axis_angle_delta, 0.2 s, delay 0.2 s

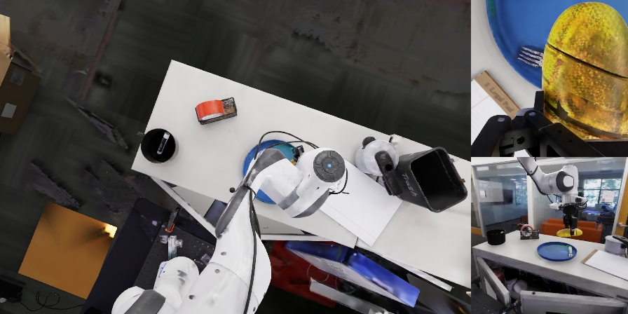R 582 -206 127, 1 -7 -100, 72 70 -4, 74. Camera 487 -8 1003, 4 2 -100, 44 -90 0

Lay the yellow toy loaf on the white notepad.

position: 0.1 -5.8 2.7; rotation: 0.15 -0.04 0.99 7.8; gripper: 3.4
